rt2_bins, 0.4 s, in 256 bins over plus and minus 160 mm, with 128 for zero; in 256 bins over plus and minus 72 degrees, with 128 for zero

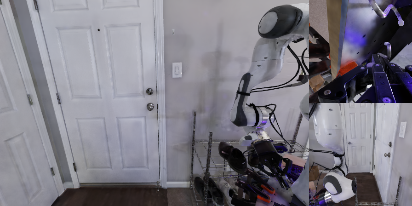R 86 -4 47, -63 59 -51, -72 -18 67, 6. Camera 55 616 499, 79 -55 -26, -58 -81 -4

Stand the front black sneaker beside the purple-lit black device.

0 128 128 128 128 127 128 209
